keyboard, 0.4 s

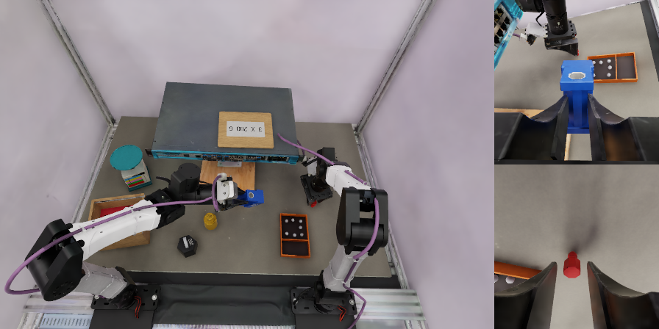R 275 925 481, -6 97 25, 97 0 25, 38. L 10 733 386, 97 22 12, 7 26 -96, 22. Camera 964, 2 82 57, 100 -3 0

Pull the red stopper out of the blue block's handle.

R> r21 s1 i3 L> x22
